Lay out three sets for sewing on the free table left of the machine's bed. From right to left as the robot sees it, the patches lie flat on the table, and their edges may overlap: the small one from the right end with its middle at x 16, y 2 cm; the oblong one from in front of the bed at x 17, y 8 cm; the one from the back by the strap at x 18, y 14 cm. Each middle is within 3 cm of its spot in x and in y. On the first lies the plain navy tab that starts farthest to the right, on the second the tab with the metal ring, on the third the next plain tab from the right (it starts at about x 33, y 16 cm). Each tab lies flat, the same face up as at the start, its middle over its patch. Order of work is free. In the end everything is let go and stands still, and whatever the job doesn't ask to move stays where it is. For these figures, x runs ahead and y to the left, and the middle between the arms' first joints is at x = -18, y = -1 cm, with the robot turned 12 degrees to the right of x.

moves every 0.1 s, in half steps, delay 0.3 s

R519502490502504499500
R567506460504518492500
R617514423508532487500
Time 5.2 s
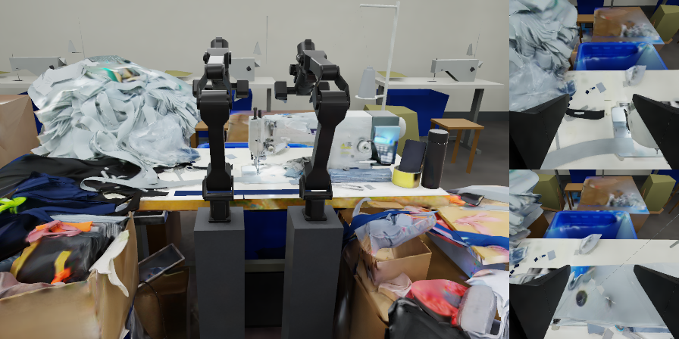C521 R539559580493564576600501508087 L471557577495563578600501506086

R638522394509542482500
R631534382508546480500
R598536394506538479500
R561528429503526486500
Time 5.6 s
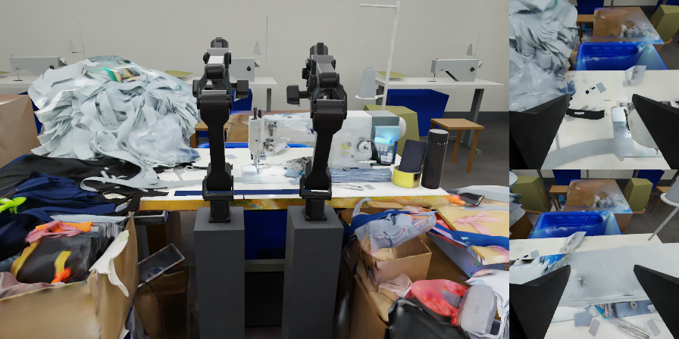C521 R559561567513561579599494488086 L471557577495563578600501506086

R523512470501510494500
R503502493
hold
hold
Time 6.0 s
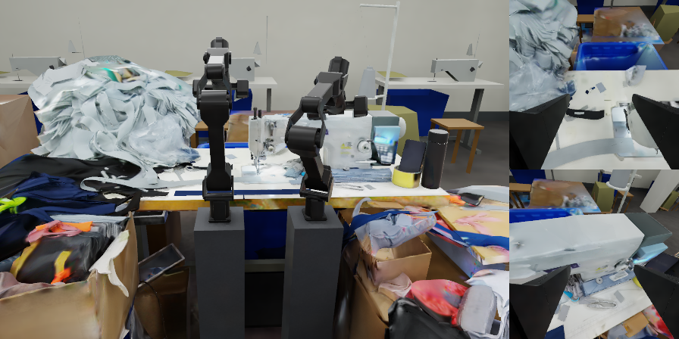C521 R573567551533556576594485470086 L471557577495563578600501506086

hold
hold
R517516503498510504500
R559568509491532516500
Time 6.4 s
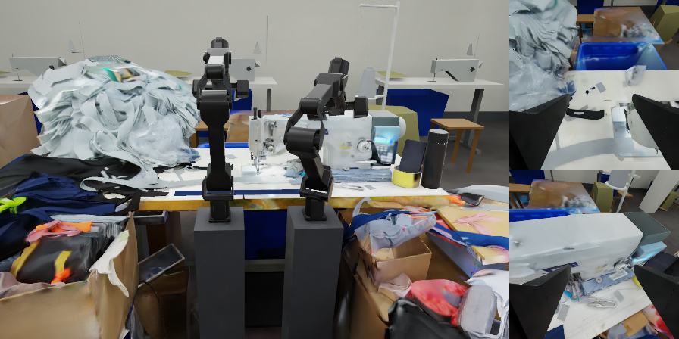C521 R572566551533556576594485470086 L471557577495563578600501506086

R605630500487560528500
R628678473484580537500
R618690439485584536500
R587662421489574531500
R547608437493550519500
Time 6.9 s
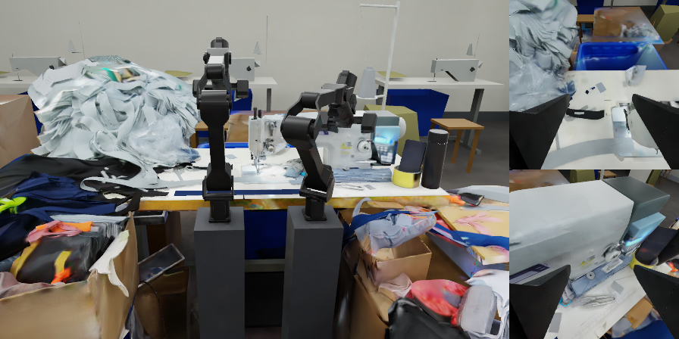C521 R593594548548571552574498433086 L471557577495563578600501506086

R516546470497522507500
R504508495
R500498500
hold
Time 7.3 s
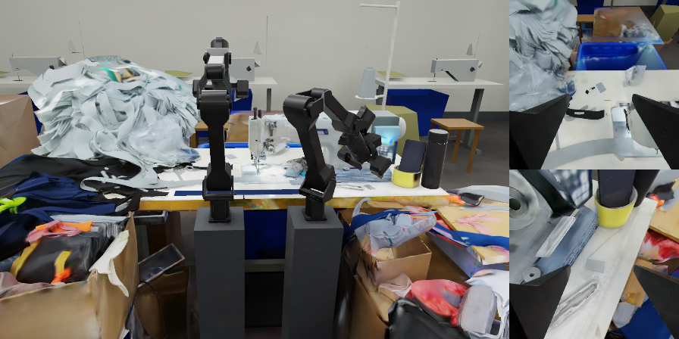C521 R602612538553578533551501414086 L471557577495563578600501506086

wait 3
R503510508500502500465 L500492500500500500496
R506520513501506502465 L500486500
R504518509501504502479 L500486500
R504518509500506500500 L500486500
R503522512498506501500 L500484500
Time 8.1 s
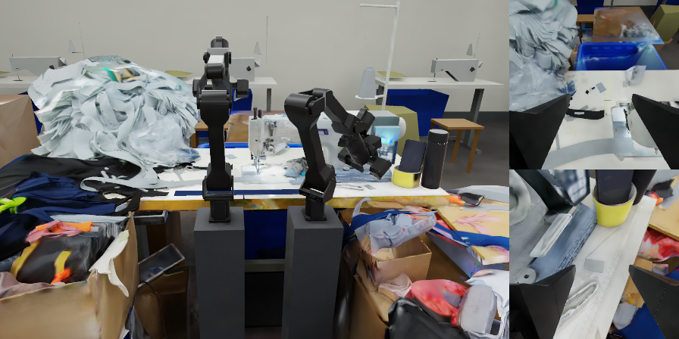C521 R602614540553578533551501414051 L471556577495563578600501506079

R504516509 L500486500
R504516509500506500500 L500486500500500500493
R505522511500508500500 L500486500500500500493
R504518509 L500486500
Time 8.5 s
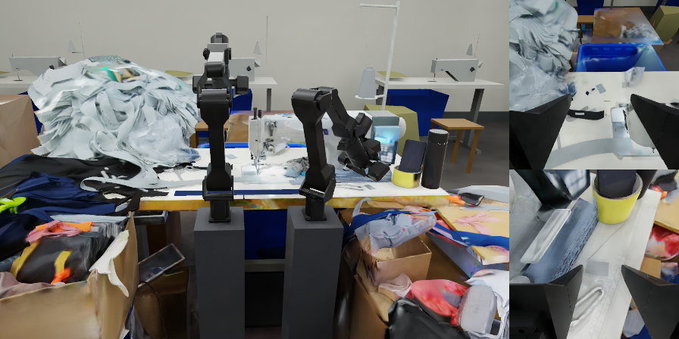C521 R603617542554579530547502412052 L471553577495563578600501506081

R503520505 L500486500
R503526505 L500484500500500500494
R502518503 L499486498500500500495
R498512497 L500488500
